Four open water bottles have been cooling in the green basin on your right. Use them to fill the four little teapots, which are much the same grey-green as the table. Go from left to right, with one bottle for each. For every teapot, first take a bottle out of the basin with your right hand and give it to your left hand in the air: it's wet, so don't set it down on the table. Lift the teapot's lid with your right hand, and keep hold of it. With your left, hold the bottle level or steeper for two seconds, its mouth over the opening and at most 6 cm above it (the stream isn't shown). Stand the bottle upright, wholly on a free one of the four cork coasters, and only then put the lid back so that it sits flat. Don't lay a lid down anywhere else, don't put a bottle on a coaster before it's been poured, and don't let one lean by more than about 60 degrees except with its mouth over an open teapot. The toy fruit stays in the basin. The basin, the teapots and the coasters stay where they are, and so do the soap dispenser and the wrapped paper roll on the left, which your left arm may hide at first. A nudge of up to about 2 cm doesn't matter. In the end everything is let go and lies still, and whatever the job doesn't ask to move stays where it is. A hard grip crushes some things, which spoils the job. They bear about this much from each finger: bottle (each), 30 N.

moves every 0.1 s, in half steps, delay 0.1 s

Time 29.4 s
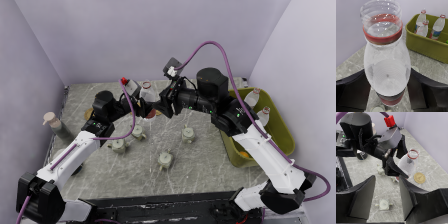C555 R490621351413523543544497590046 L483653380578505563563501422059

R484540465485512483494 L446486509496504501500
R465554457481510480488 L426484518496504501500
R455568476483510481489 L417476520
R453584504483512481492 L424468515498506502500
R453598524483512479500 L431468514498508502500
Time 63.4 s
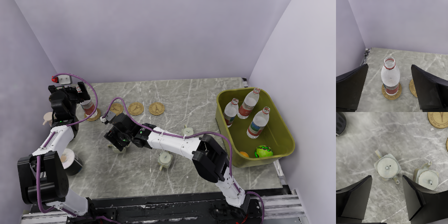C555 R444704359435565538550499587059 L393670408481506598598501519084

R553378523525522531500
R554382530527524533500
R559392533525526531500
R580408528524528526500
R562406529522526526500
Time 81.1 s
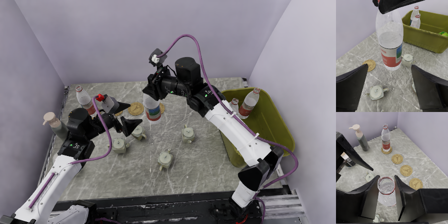C555 R479634377415524547548500588028 L469654362579504561561501420084

R500496498 L499508504
R502498498 L500504502
hold
hold
hold
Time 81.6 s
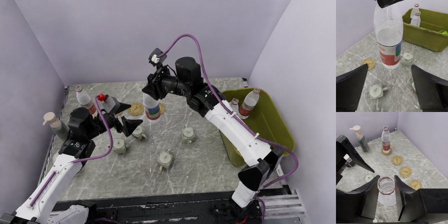C555 R479633377414523546547499588028 L469655362580506560560500420084

L516498515
L532498528
L551498543
L554494552
L539486545504492499500
L529480542509490497500
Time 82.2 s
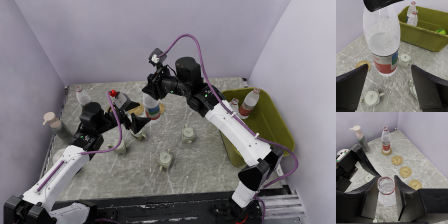C555 R479633377414523546547499588028 L478658367582509557557498418084

L522476538509490497500
L522476536509492495500
L521482534507494497500
L515484529507494497500
L514482525507494497500
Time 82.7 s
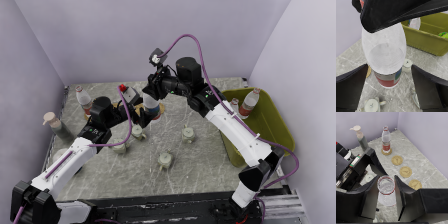C555 R479633376414523546547499588028 L484657372581509558558499419084

L512480522507494495500
L513480520507494495500
L513482520507494495500
L509482520507494497500
L505482517507494497495
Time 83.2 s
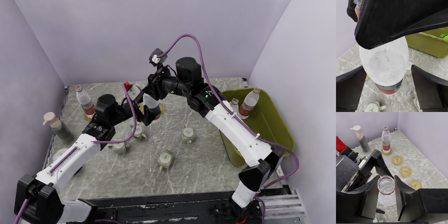C555 R479633376414523546547499588028 L487657375581509558558499419084

L500480512507494495495
L498484510507496497495
L499484508507496497490
L499486508505496497495
L499486508505496497490
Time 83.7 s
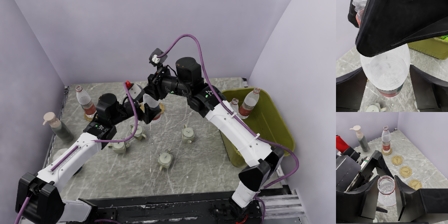C555 R479633376414523546547499588028 L487657376580508559559500419075

L499488506505498497490
L499492504502498498495
L500498502500500498490
L500500500498500500490
L500502500498500500495
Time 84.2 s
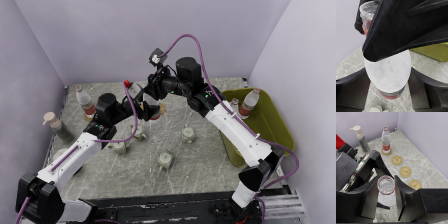C555 R479633376414523546548499588028 L487655376580506560560501420062

L498502500498500500492
L498502502498500500495
L498502500498500500495
L500502500498500500505
hold
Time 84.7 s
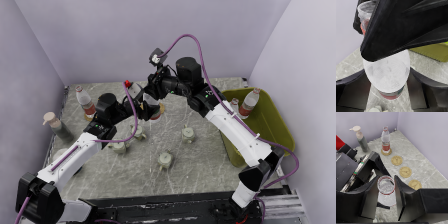C555 R479633376415523547548499588028 L488655376580506560560501420060

hold
hold
R500502500498500500518
R500502500498500500518
R500502500498500500515
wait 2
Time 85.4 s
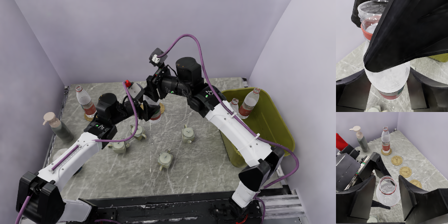C555 R479633376415523547548499588045 L488656377580506560560500420060

hold
hold
R522500490
R545500477 L498496498
R566496459 L498496500
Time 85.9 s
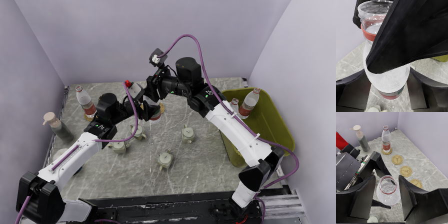C555 R479634376415524546547500588045 L488656377580507560560500420060

R580482447 L498496498
R574478448 L498492500
R539472442502500498500 L500494500
R503474438 L498492500
R479480433495502491500 L498494500
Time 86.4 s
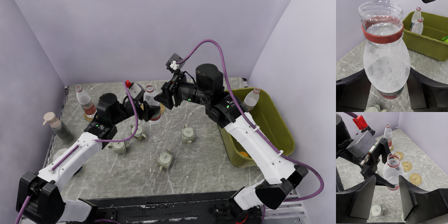C555 R491629365414522546547500588046 L488656376580507559560499420060

R480486452495504493500 L498494500
R481476456497508493500 L486494500
R479478460495512493500 L472494497
R467474446495512491500 L460496495
R468484460495510491500 L466498494
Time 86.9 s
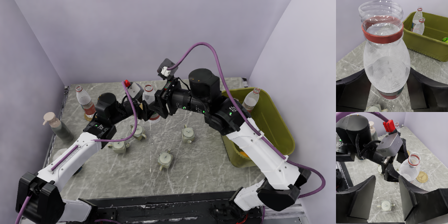C555 R485624352414525544545500589046 L486655377579507561561500421060

R471526481492514486495 L455508488
R468564497491520484495 L444522484496508501500
R459584493489518482490 L427530485493510503500
R456600498491514482490 L422530482493510503500
R464600518492516486491 L429530478493514503500
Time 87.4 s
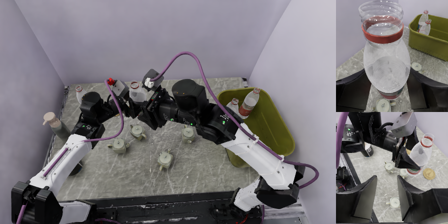C555 R478628343416533544546501589037 L473652378577503563563501423060

R472600534496516489495 L431536474491514503500
R476566530499514496500 L456538474489514504500
R474556530502510498500 L456538474489514504500
R472556534502510500500 L452538473487514502500
R469576537501510496500 L435538475487514502500
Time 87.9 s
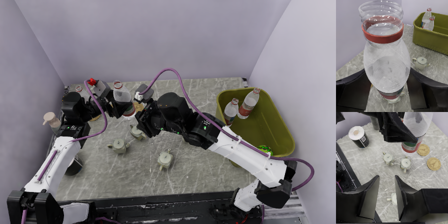C555 R475645345422542546551501586031 L459651378578503562562503422060

R474566534501508496500 L447538479487512502500
R473566540501508496500 L453540476488514500500
R474568546501510496500 L458538474488516500500
R473578552499510494500 L445536476486514500500
R478566545499510494500 L454538482486512500500
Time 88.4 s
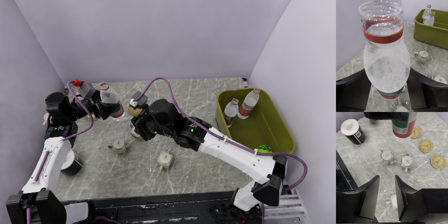C555 R471657348424547546552501585031 L446652376579503561561504421060

R483570554499510494500 L471536483486512498500
R485568562499512494500 L482530487486514498500
R482574570497512493500 L477530490486512498500
R484566560497510493500 L481530493486510498500
R484566560497510491500 L489532494486508498500
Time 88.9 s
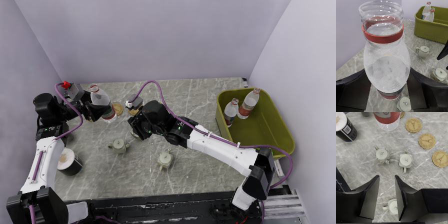C555 R467671355429553546555501583031 L438653375580504560560504420060

R483558564497508491500 L501530492487508496500
R481558574497510491500 L503530494487508496500
R482542566499508496500 L503528496487506496500
R484542566499508494500 L503528496487506496500
R484540566499506494500 L500526498487504496500
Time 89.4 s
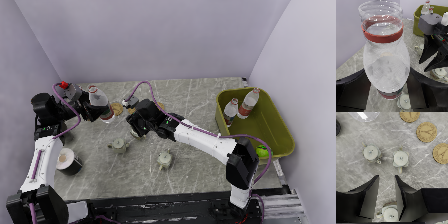C555 R465685364436561546559501580030 L438653374581505558558503419060

R478544577499506494500 L500520498490504496500
R487544563499506492500 L500512498494502499500
R493558554498504489500 L500506498
R493556541499502492500
R489548543501502494500
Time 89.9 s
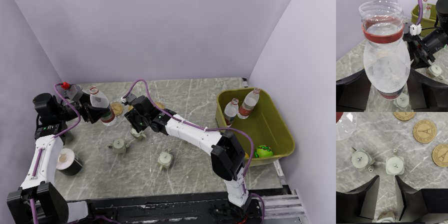C555 R462694373440565547563502578031 L438656374582507556557498418060

R491546543
R489534543503502496500
R489524539
R488514532506500501500
R493514527506500501500
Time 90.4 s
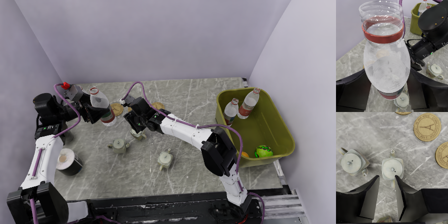C555 R460703377443569545564502577030 L438657374582507556557498418060

R493516527508500501500
R491520527506500501500
R494524525506500501500
R496526524
R498520522
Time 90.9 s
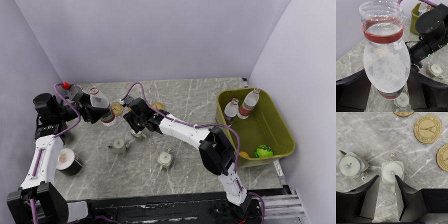C555 R459704378442567546564502577030 L438657374582507556557498418060

R501518520
R503518519
R503518517
R505518517
R505520517
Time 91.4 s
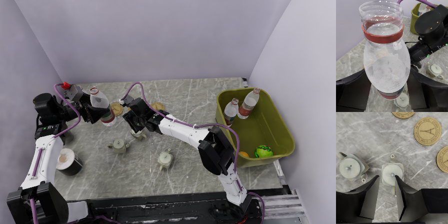C555 R458704379442566547563501577030 L438657374582507556557498418060

R505518515
R505514509
R502506502
R500500498
hold
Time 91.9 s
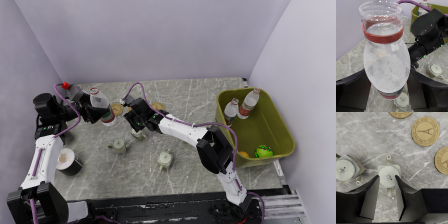C555 R459707381442567547564500577030 L438657374582507556557498418060

hold
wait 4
R500506498498500498500
R502516500
R502526500497500495500
R502536500495500493500
